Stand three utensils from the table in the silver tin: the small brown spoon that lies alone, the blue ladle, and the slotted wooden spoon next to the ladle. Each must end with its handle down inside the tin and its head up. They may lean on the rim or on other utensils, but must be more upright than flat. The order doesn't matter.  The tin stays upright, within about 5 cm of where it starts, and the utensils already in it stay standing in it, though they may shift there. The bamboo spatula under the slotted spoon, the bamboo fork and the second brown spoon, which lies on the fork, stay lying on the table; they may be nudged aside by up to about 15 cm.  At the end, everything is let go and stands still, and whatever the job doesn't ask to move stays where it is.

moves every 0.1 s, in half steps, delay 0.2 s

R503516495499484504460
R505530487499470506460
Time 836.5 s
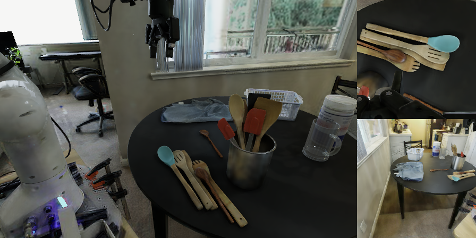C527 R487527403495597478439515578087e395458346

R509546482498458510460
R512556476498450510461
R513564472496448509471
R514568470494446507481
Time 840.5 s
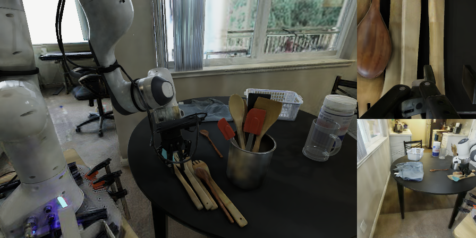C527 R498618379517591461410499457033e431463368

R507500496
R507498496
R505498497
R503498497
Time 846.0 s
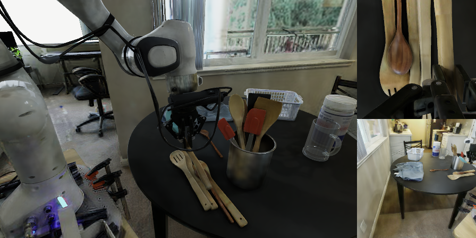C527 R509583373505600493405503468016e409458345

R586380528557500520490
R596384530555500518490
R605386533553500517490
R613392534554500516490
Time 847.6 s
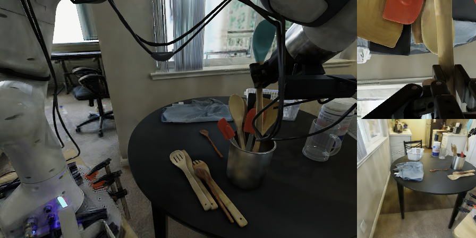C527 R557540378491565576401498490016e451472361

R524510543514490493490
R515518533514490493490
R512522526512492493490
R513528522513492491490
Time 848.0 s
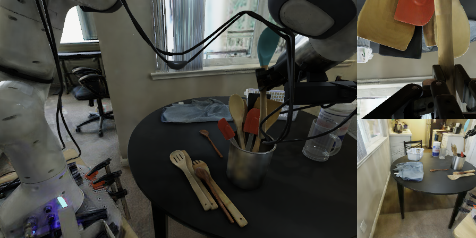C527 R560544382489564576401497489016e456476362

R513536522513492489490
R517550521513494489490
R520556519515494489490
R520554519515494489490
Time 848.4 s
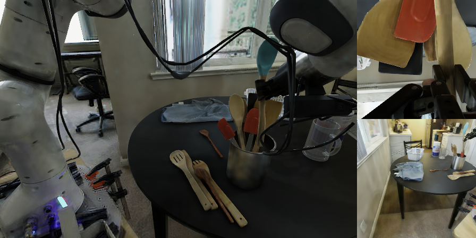C527 R561552381488565575401496487016e459478363

R517530521515496489490
R517520521513496489490
R517512523514496487490
R517508523514496487490
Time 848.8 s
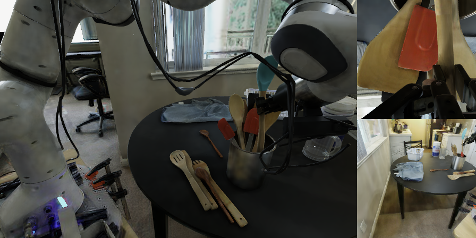C527 R562562380487564575401495487016e463481364

R515508524516496487490
R513506524515496489490
R513504524515496489490
R513502522513496489490
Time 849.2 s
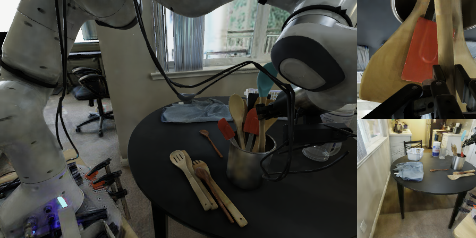C527 R563566380488565575401496487016e465483364

R515500524513494489490
R515500524514494487490
R515494524516496487490
R515488524516496487490
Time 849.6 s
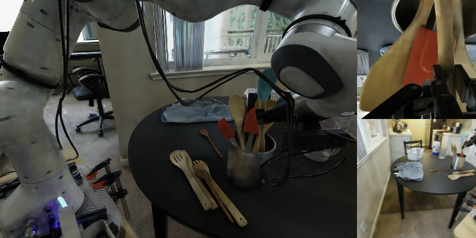C527 R563569380487565575401495487016e466484364

R515484524515496489490
R513482524513496489490
R512480526513496489490
R512480526513496489490
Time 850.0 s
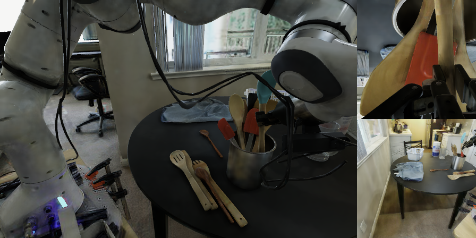C527 R563570379487564576401496487016e466485364

R511482521511496490490
R507486512508496494490
R503490505505498497490
R500494502
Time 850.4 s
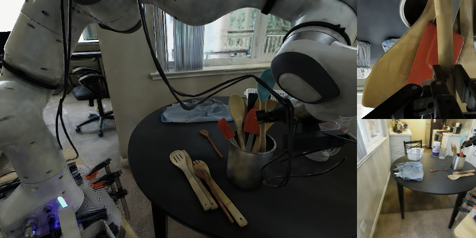C527 R565569382489561578401501486016e466485363

R496496501
R496498501
R495498503
R495498503
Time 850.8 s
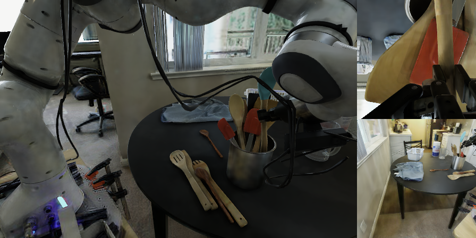C527 R566568382489561579401502485016e467485363

R496498501
R496498501
hold
hold
hold
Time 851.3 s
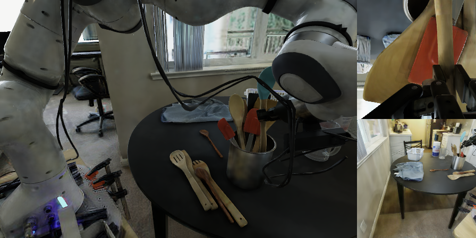C527 R565568383489560579401501485016e467485363

hold
R499506498
R499512498
R499514498
R500520498
R500526498
R500528498
R500532498
R502534499
R502532499
R504532499
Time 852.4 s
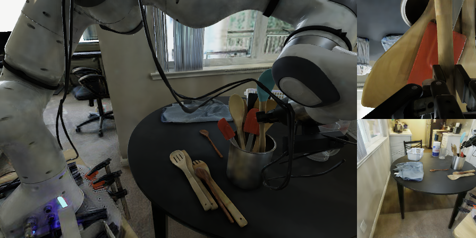C527 R565570383488560579401500485016e467486363

R507534498
R507532498
R509534498
R509534498
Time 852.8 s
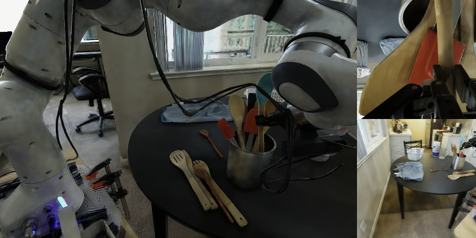C527 R564573382487560579401500484016e468487363

R509532498
R511534499
R510536500
R510536500
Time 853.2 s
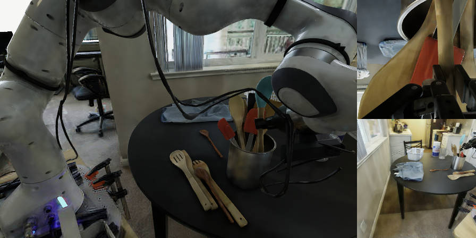C527 R564575382487559579401500484016e469488363

R510538500
R510538500
R511536499
R509538498
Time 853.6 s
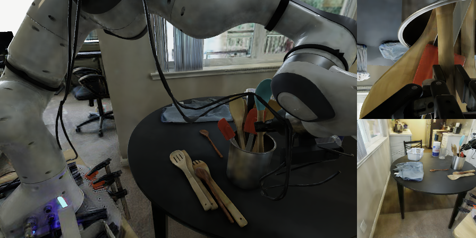C527 R564577382487559579401500484016e470489363

R509538498
R509536498
R509536498
R509536498
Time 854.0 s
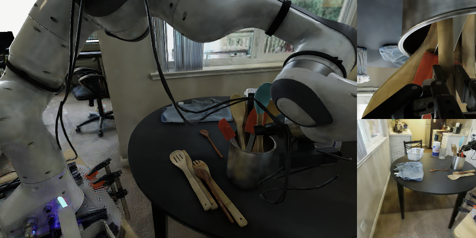C527 R564580382487559580401500484016e470490363

R509536498
R511536499
R511538499
R509536498
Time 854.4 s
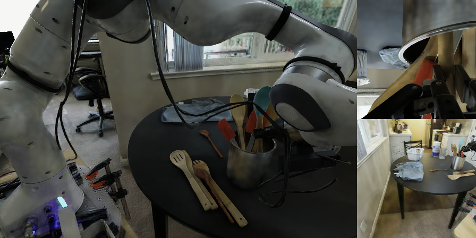C527 R564583382487559580401500484016e471491363

R509536498
R511538499
R511536499
R511532499
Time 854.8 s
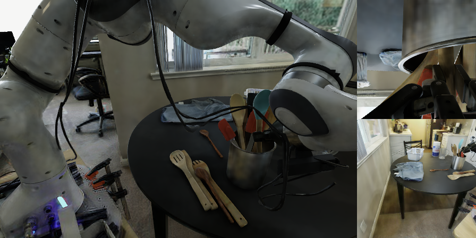C527 R564585382487559580401500484016e472492363

R510526500
R510522500
R510520500
R508516500
